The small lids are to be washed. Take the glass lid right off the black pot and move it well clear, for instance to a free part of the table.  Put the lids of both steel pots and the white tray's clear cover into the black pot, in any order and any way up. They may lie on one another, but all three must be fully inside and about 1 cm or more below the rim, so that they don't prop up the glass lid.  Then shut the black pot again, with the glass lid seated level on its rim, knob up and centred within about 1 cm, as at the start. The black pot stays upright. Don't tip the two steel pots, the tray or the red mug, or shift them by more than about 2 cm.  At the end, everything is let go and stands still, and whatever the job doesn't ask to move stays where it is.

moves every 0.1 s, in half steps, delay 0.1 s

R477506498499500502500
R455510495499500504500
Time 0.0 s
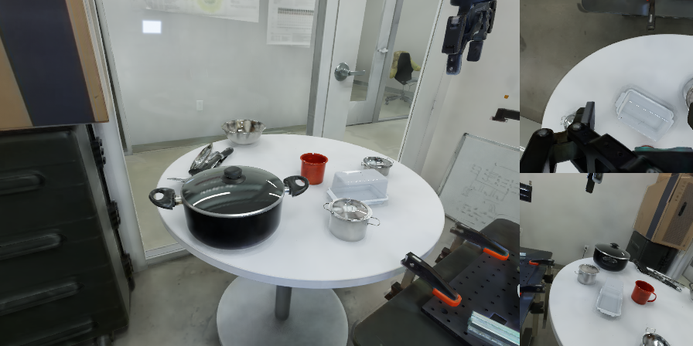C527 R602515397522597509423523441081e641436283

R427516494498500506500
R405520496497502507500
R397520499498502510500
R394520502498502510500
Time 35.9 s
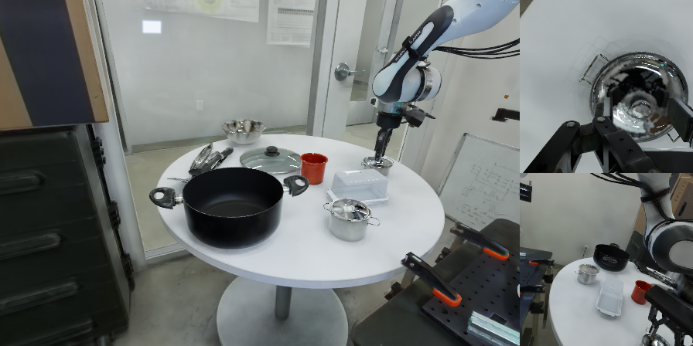C527 R609598479500600500444500417047e626460387

R500502500500500500460
R500502500500500500467
R500500500500500500476
R500500500500500500482
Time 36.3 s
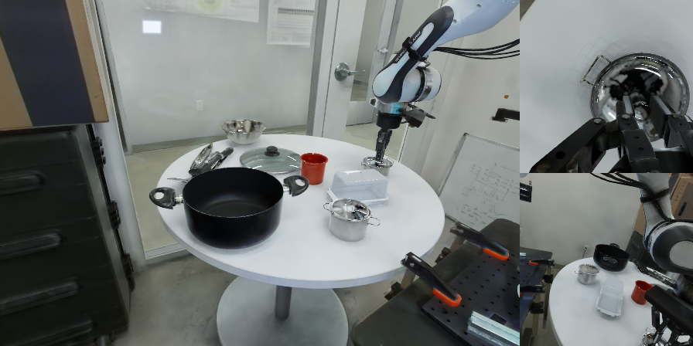C527 R610598479500600500444500417018e626460387

R500500500500500500482
R500500500500500500482
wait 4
R500480500
R500462500
R501436498
R500414494
R499424487
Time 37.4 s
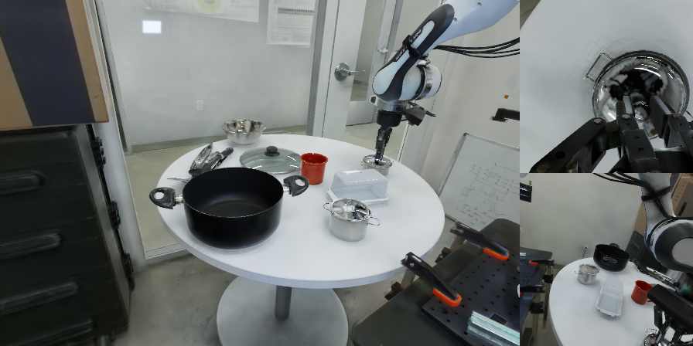C527 R610595481500600502444502417018e626459386

R497442480
R497464473493500502490
R496480471492500503490
R497486469492500503490
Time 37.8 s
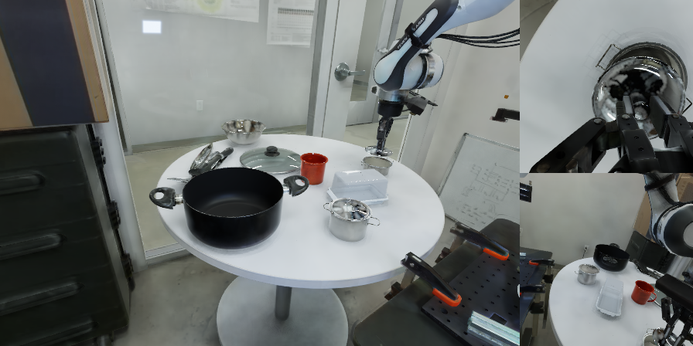C527 R610588482501600504444504417018e625456384

R496486471492500503490
R497486475494502504490
R499486480
R501488487
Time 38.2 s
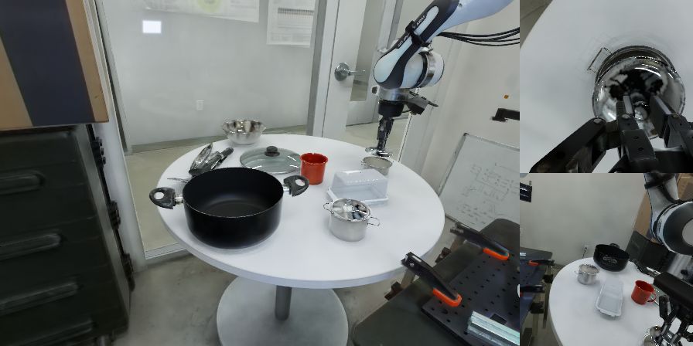C527 R609588480501600501444501417018e625455383

R500494494
hold
hold
R500504504
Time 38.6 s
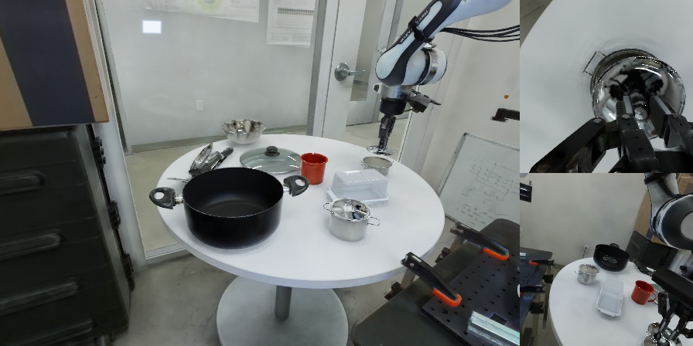C527 R610586478500600500443500418018e626453382

R500504504
R500504504
R500504504
R500504504
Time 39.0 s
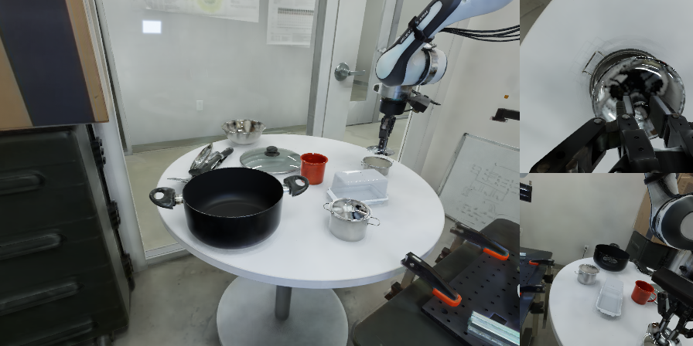C527 R610586478500600500444500417018e626453382

R500504504
R500504504
R500504506
R481494493500496500490
R463484479500494500490
R441474464500492500490
R427462450501490498490
R422452440501490496490
R445458449501494496490
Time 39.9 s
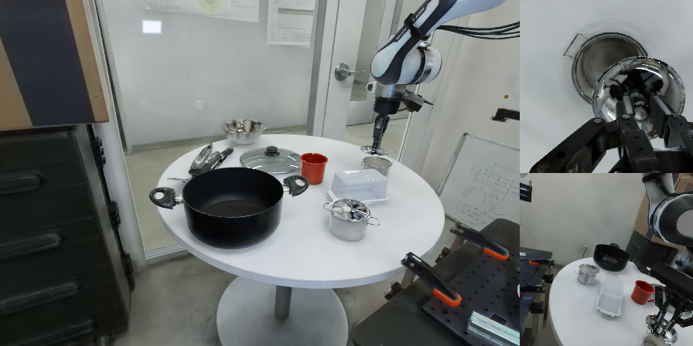C527 R602585475498600500448499415018e624452380

R447456448501496496490
R449456444501498496490
R439454440501496496490
R449460448
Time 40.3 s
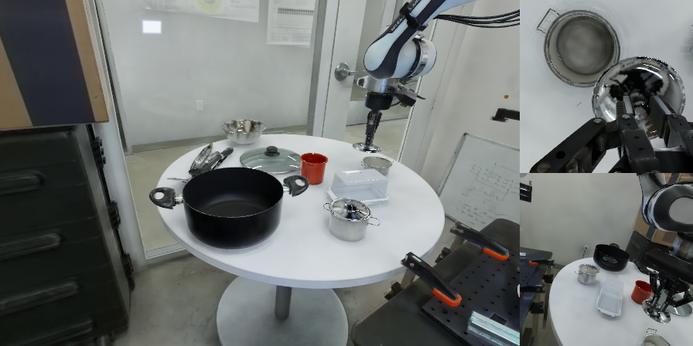C527 R592580469499600500453499412018e621447376

R444458444501498496490
R443456442501498496490
R436454437501498498490
R450460446
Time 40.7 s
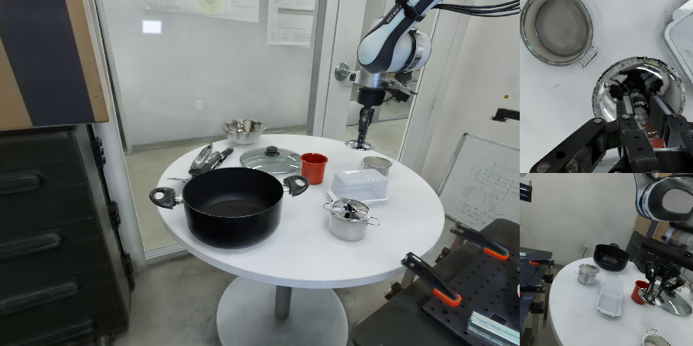C527 R583576463499600500457499410018e618443371

R448458446501500496490
R447456443501498496490
R438452438500496496490
R450458446
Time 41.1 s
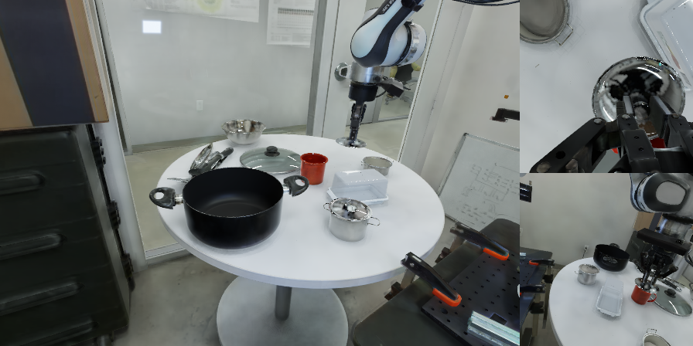C527 R574571457498600500461500408018e616440367

R448458446500498496490
R449456444501498496490
R440454438501498496490
R454462448
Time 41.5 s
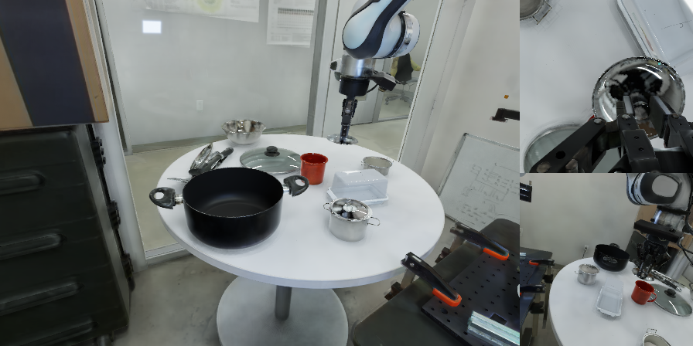C527 R565566450498600500465499406018e613437362

R450460446501500496490
R448458446500498496490
R441456441500498496490
R453462450
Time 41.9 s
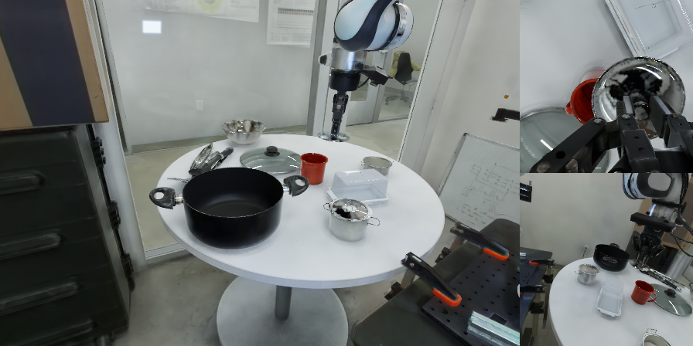C527 R556562444498600500469499405018e611435357

R449462448501498496490
R447462448501498496490
R439462442501498496490
R452468452
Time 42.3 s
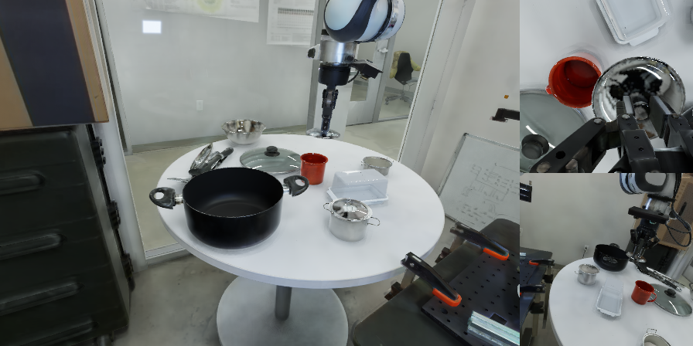C527 R547558437498600500473499404018e609433354

R449468448501500496490
R445470447501498496490
R436468443501496496490
R450472453
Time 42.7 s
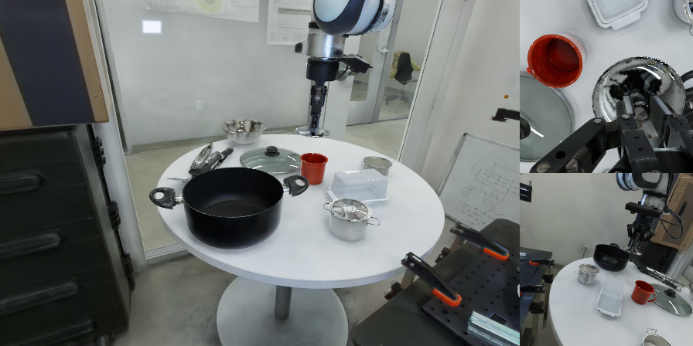C527 R538554431498600500477499403018e607432351

R445476453501500496490
R441478454501500496490
R430480447501498496490
R443482459
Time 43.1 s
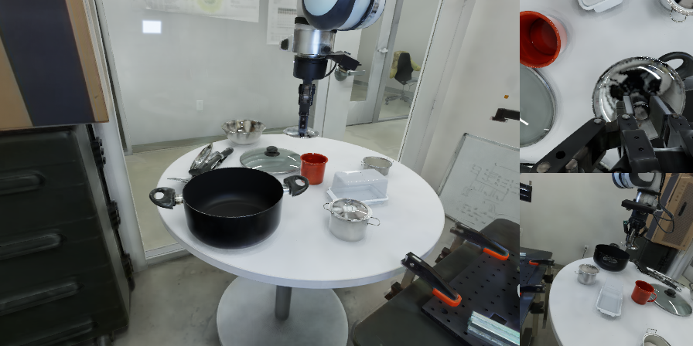C527 R529553423498600500481499402018e605432349

R440488460501498496490
R438496461501498496490
R428504458503496497490
R439506468
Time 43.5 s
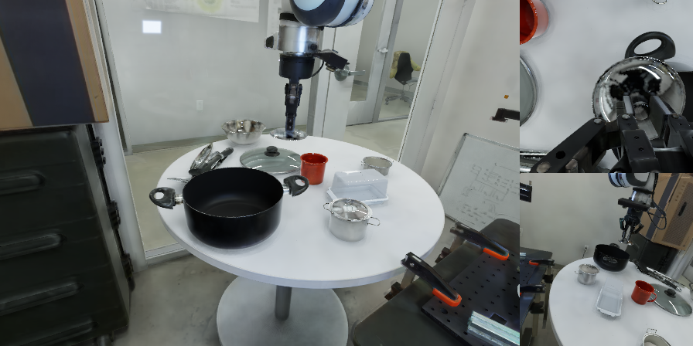C527 R520552415498600499485499401018e603432348

R439522470
R437534474
R428546470503502497490
R437540480
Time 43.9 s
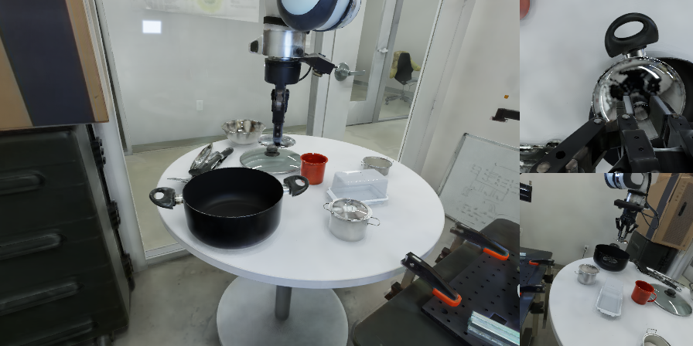C527 R512554408500600499488499401018e600433349

R437552485
R442564490504504501490
R442576490506506502490
R451564494506506502490
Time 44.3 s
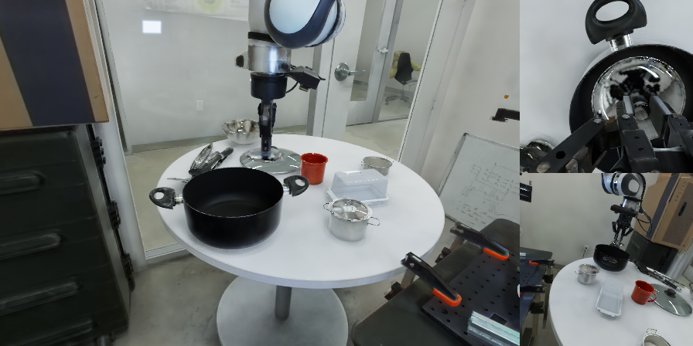C527 R506562403500600498489498401018e596437353

R456572498506506502490
R463578503506506500490
R464590503506504500490
R468574505506504500490
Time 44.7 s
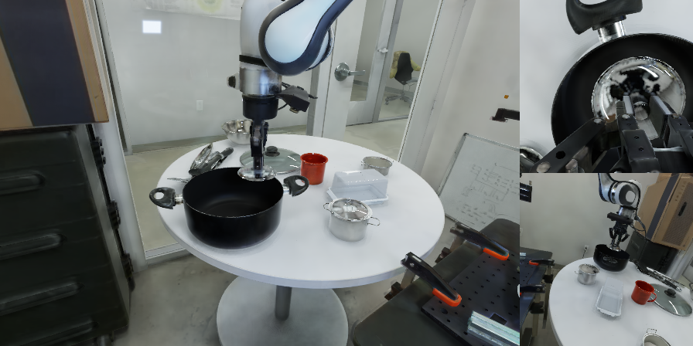C527 R502572400500600498488498401018e592441359

R469580507506504502490
R472584511506504502490
R476594512507504503490
R479578511507504503490
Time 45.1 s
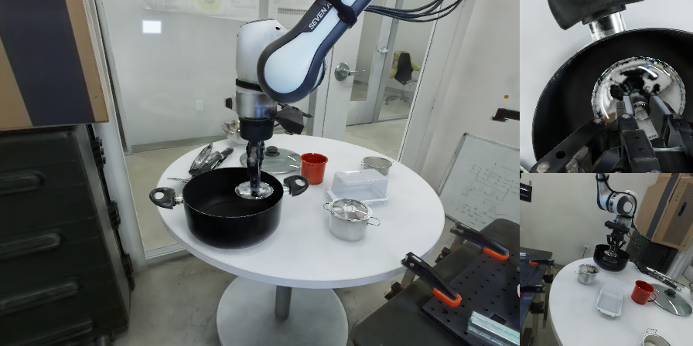C527 R500583399501600497489498401018e587447363

R480574512506504500490
R480566512506504500490
R482558514508504501490
R482546514507504503490
